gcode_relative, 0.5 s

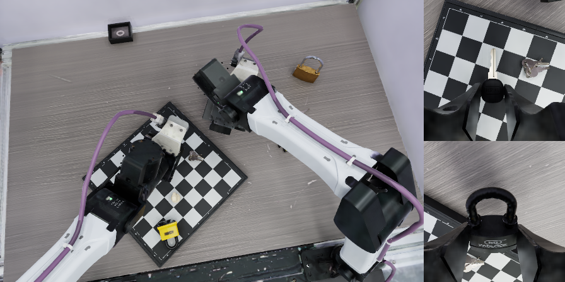R 393 -72 81, 41 -6 -91, -41 -90 -12, 54. L 323 77 90, 65 -38 -66, -58 -81 -10, 26. Camera 152 0 755, 26 -4 -96, -16 -99 0

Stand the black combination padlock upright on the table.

T1 G91 G1 X34.1 Y7.0 Z-10.3 A-7.6 B-14.5 C5.0 S13.1
T2 G91 G1 X18.2 Y21.2 Z-3.1 A-1.6 B3.2 C-2.9 S0.0
